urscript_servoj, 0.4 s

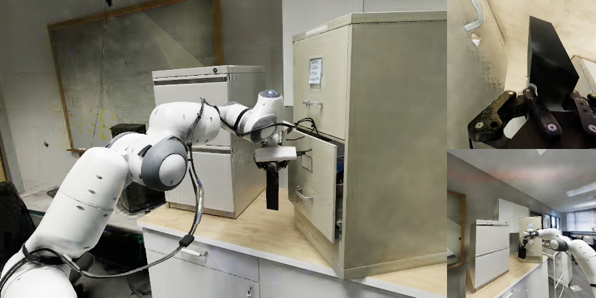R joints -17 36 8 -64 11 120 -42, 812 -113 264, 38 18 -91, -45 90 -1, 37. Camera -198 -579 634, 80 55 -23, 55 -83 -6
servoj([-0.2919, 0.6294, 0.1360, -1.1203, 0.1880, 2.1023, -0.7289])
rq_move(149)

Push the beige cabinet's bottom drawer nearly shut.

servoj([-0.2909, 0.6066, 0.1357, -1.1653, 0.1789, 2.1076, -0.7138])
rq_move(254)
